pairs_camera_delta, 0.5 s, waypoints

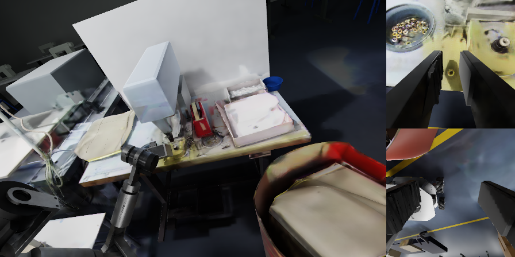R 631 346 231, 17 85 49, 87 11 -48, 72. L -139 119 811, 15 16 98, 96 -27 -10, 20. Base. Head 30 44. Camera 590, -28 -73 -62

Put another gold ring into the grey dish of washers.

R: position x=+0 y=+0 z=+0 | L: position x=+0 y=+0 z=+3 rotation rx=+0.2 ry=+0.0 rz=-0.2 grip=-2 | base forward=+0 left=+0 turn_left=+0.0 | head pan=-0.1 tilt=-0.1
